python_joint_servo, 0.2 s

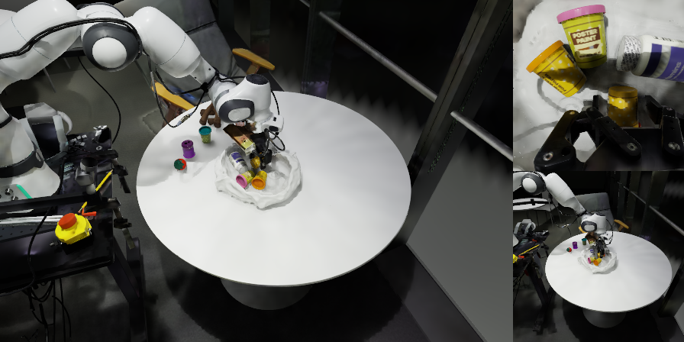R joints 7 62 -2 -81 1 145 -16, 695 70 25, 0 0 -100, -36 93 0, 62. Camera 452 -835 901, 18 69 -70, 97 -26 0
arm.servo_j([0.121, 1.082, -0.030, -1.420, 0.023, 2.523, -0.277])
arm.gripper.move(0.062)

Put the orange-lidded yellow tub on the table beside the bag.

arm.servo_j([0.122, 1.074, -0.031, -1.430, 0.022, 2.521, -0.277])
